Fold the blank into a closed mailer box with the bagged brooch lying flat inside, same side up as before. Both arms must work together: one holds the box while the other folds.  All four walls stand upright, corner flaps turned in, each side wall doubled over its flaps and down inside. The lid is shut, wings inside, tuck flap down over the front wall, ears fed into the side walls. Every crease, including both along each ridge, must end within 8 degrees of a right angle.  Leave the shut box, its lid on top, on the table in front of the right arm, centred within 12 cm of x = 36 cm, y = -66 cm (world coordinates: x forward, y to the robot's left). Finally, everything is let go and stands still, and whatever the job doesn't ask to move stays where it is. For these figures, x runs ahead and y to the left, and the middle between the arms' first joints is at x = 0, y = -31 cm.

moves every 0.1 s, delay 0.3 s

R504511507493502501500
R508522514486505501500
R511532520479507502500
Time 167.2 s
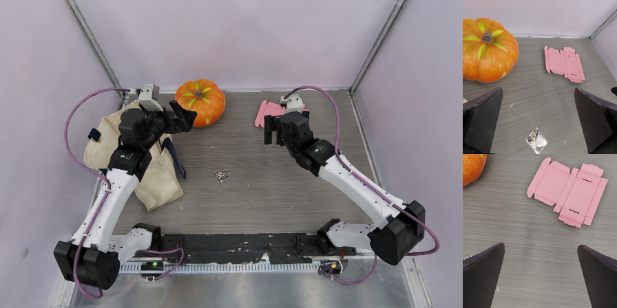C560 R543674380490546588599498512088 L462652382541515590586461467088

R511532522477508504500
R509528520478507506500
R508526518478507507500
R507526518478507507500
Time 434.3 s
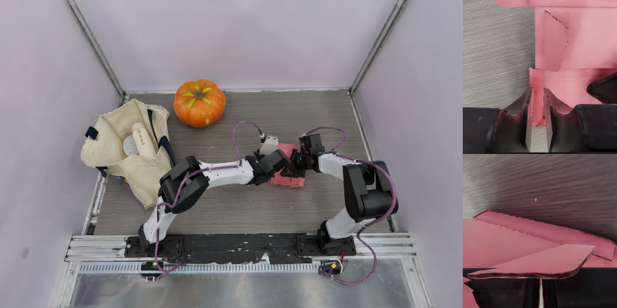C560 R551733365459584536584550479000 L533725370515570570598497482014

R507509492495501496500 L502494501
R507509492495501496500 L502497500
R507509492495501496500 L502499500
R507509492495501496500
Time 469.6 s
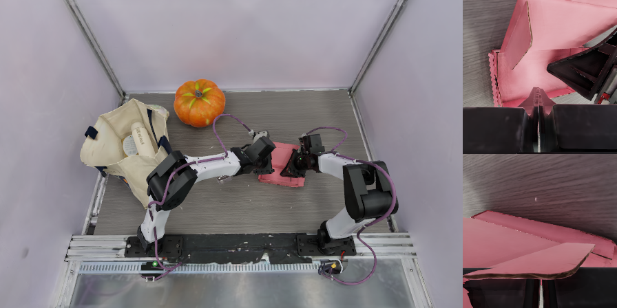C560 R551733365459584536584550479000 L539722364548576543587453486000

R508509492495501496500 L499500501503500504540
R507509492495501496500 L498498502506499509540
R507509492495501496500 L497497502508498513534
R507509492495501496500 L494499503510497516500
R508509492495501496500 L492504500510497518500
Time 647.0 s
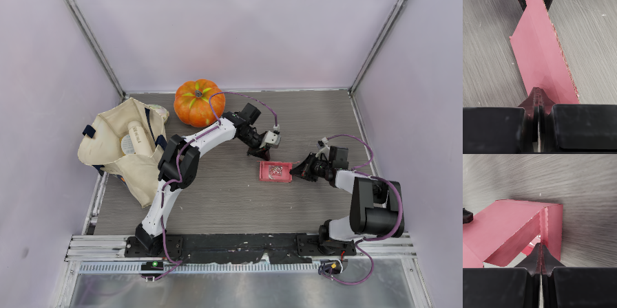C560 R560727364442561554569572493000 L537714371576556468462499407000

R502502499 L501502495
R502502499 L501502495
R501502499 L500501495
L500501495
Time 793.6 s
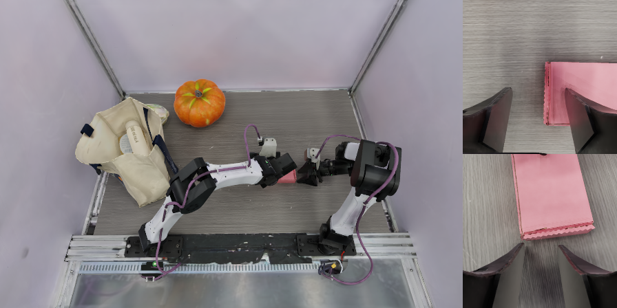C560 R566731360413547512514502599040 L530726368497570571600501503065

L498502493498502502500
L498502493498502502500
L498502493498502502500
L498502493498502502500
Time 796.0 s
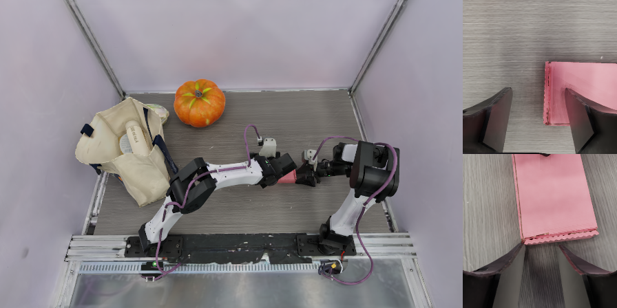C560 R564732360413548512513500599040 L530726368497570571600500504065

R500498494 L498502493498502502500
R500498495 L498502493498502502500
R500498495 L498502493498502502500
R500498495 L498502493498502502500
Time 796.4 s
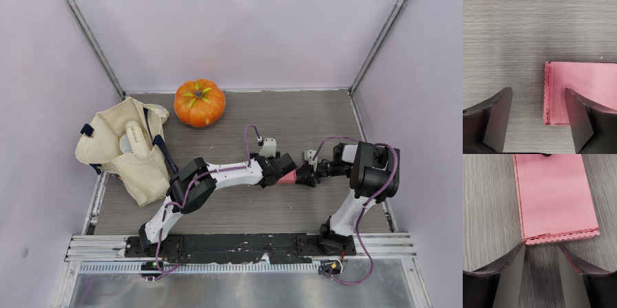C560 R564732360413548512513499599040 L530726368497570571600500504065

R500498495 L498502493498502502500
R499498495 L498502493498502502500
R499499496 L498502493498502502500
R499499497 L498502493498502502500
L498502494498502502500
L498502494498502502500
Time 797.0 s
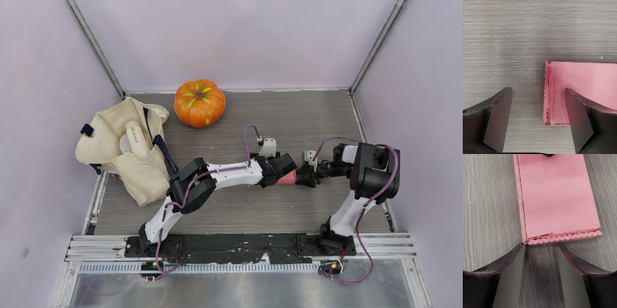C560 R564732359413548512514499599040 L530726368497570571600500504065

L498502493498502502500
L498502493498502502500
L498502493498502502500
L498502494498502502500
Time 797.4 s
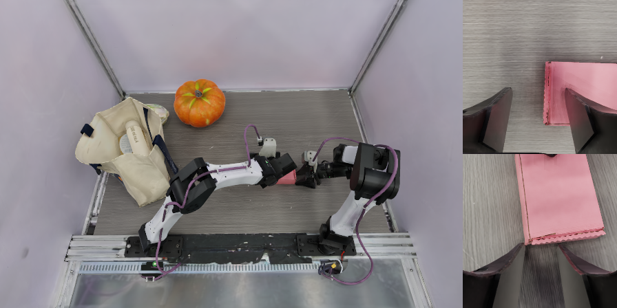C560 R564732358413548512514501599040 L530726368497570571600500504065

R502499501 L498502494498502502500
R504499501 L498502493498502502500
R504500503 L498502493498502502500
R503500506 L498502494498502502500
R501501508 L498502494498502502500
R501501510 L498502493498502502500
R500501510 L498502494498502502500
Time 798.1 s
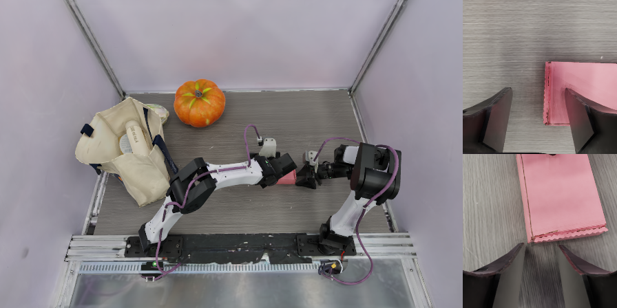C560 R565731357413548512515503599040 L530726368497570571600500504065

R499502510 L498502493498502502500
R498502509 L498502494498502502500
R497502509 L498502493498502502500
R497502509 L498502493498502502500
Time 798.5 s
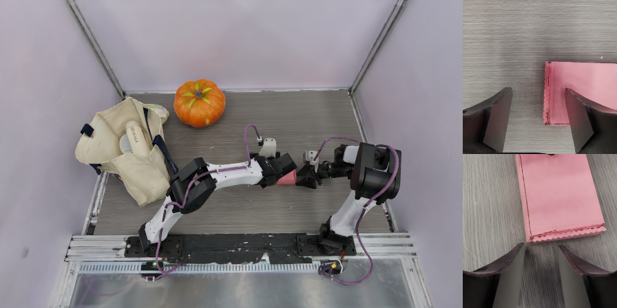C560 R565731358413548512515503599040 L530726368497570571600500504065

R496502508 L498502493498502502500
R497501508 L498502494498502502500
R497501507 L498502494498502502500
R498501507 L498502494498502502500
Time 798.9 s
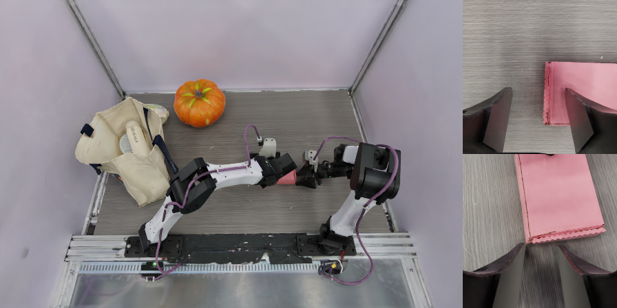C560 R564731358413548512515503599040 L530726368497570571600500504065

R498501507 L498502493498502502500
R498501507503499500500 L498502494498502502500
R498501507503499501500 L498502494498502502500
R498501506 L498502494498502502500
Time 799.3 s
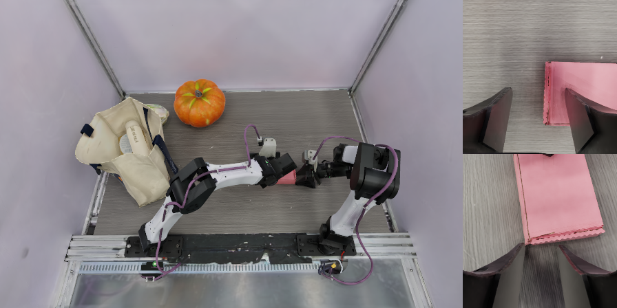C560 R564732358413548512515503599040 L530726368497570571600500504065

R499501505 L498502494498502502500
R500501504 L498502493498502502500
R500500504 L498502494498502502500
R501500503 L498502494498502502500
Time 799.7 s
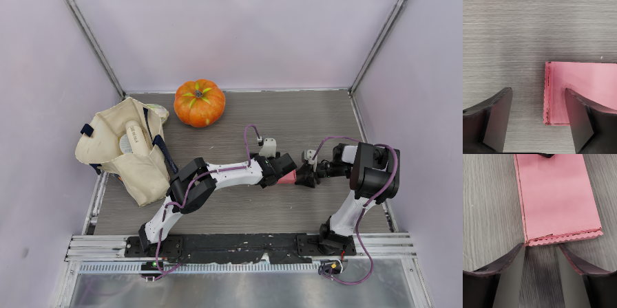C560 R564732359413548512515502599040 L530726368497570571600500504065

R501500502 L498502493498502502500
L498502493498502502500
L498502494498502502500
R503500501 L498502494498502502500
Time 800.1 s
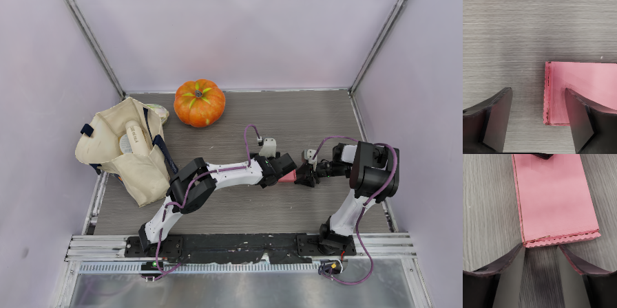C560 R563732360412547512515502599040 L530726368497570571600500504065

R505500501 L498502493498502502500
R506500500 L498502493498502502500
R508500500 L498502494498502502500
R507500500 L498502494498502502500
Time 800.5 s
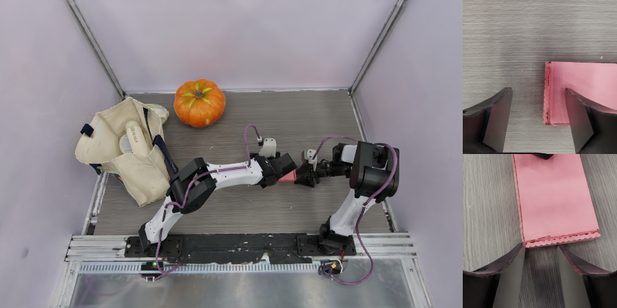C560 R563732360412547512515502599040 L530726368497570571600500504065

R506500500 L498502493498502502500
R505500500 L498502494498502502500
R504500500 L498502494498502502500
R505500499 L498502494498502502500
